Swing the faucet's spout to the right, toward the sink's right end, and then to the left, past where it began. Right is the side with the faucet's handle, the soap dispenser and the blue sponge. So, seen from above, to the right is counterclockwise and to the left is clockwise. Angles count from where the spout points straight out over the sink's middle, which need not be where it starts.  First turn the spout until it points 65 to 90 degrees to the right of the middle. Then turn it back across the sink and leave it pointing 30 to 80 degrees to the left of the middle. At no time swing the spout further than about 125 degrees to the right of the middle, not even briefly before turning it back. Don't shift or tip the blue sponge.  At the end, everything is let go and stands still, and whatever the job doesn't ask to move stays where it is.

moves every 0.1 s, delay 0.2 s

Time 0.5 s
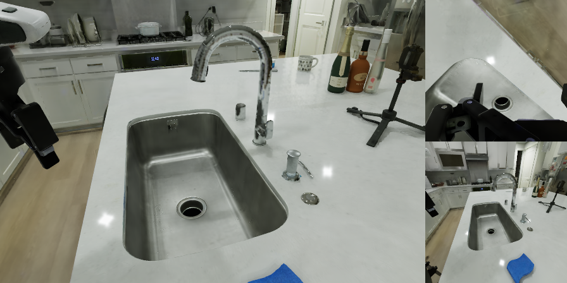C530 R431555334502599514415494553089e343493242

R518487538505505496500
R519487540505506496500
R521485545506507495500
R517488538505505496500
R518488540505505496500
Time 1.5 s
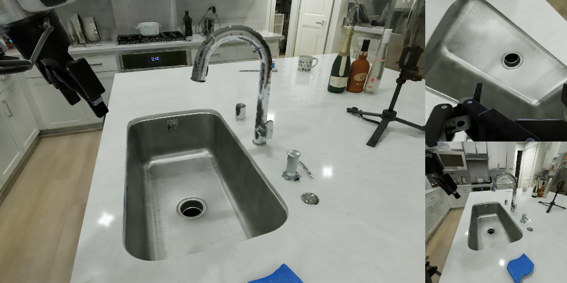C530 R444547360519595524422499562089e351487256

R523487546506506495500
R519489537505505496500
R520490539504505495500
R523490540505506494500
R525488544505507493500
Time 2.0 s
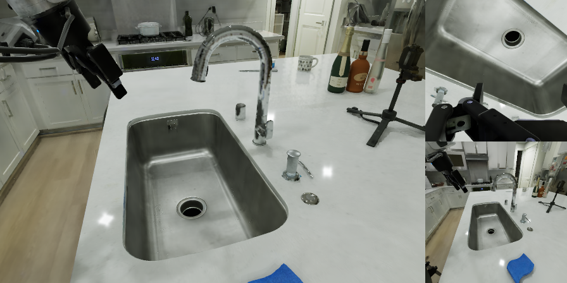C530 R450544374525592530425499566089e355486263

R522491535503506494500
R524491536503506494500
R526490537504506493500
R529489542505507492500
R525491534503506494500
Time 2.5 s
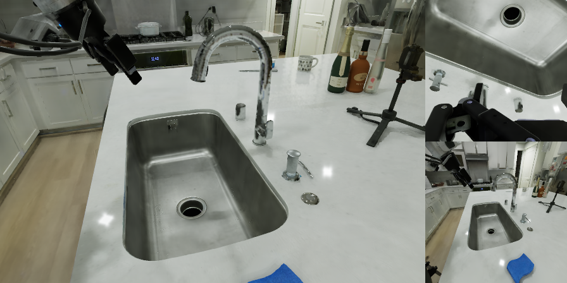C530 R456541387533588534429499570089e360485271

R526492535503506494500
R528491537504506493500
R531489542505507492500
R525492534504506494500
R526493537504506494500
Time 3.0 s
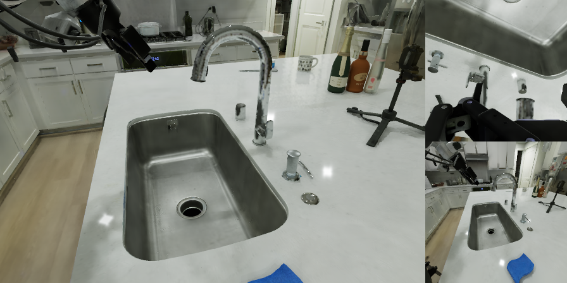C530 R462538400541583537433500574089e366486280

R528492539504506493500
R529490541505507492500
R526492536504506493500
R524494533504505494500
R522494529504504495500
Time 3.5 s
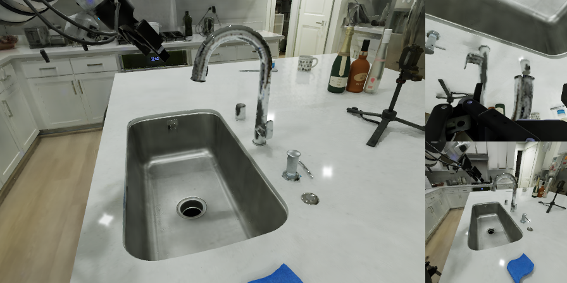C530 R469535413550578539438500579089e371488289

R519494526503504495500
R517494524503504496500
R514495521502503496500
R512495519502503497500
R510496516502502497500
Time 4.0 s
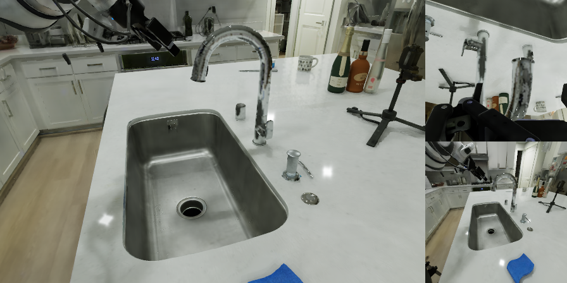C530 R474534421554574539441500581089e376490295

R510496515502502497500
R509497514502502497500
R509497513501502497500
R508498511501502497500
R506498508
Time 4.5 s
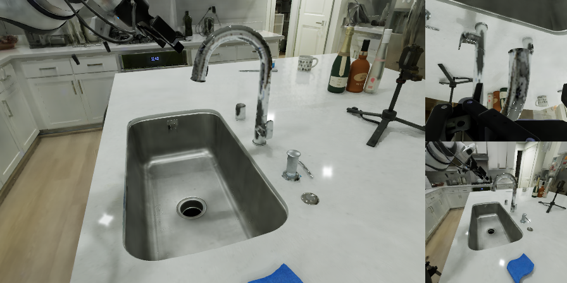C530 R476533425556572540443499582089e378492298

R505498506
R505498504
R504498504
R504499503
R503500503
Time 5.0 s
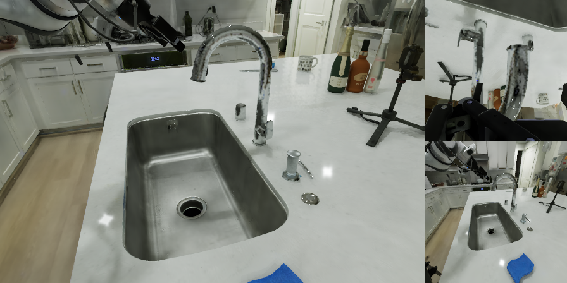C530 R477533427557571540443500582089e379493300

R503500502
R502500501
hold
hold
hold
